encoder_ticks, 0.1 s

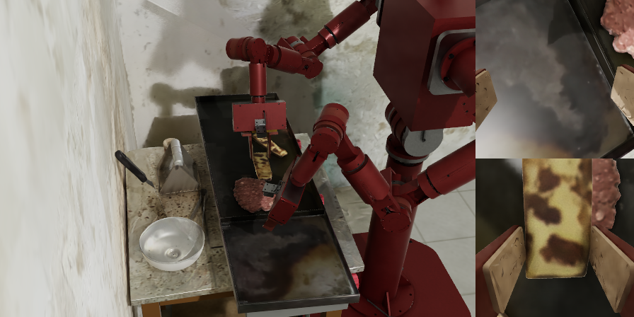R joints 148 -102 -110 -62 34 105 -51, 428 -5 156, 2 42 -91, 100 -6 0, 40. L joints 49 104 -75 -100 -11 121 -1, 442 253 174, 28 -27 -92, -46 -88 12, 74. Camera 685 1262 1143, -12 -78 -61, -99 15 0
3734,883,799,1347,2434,3247,1467,40,2601,3227,1194,913,1925,3424,2038,74

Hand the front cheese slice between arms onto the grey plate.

3734,883,799,1347,2434,3247,1467,36,2546,3211,1255,987,1779,3377,2177,74
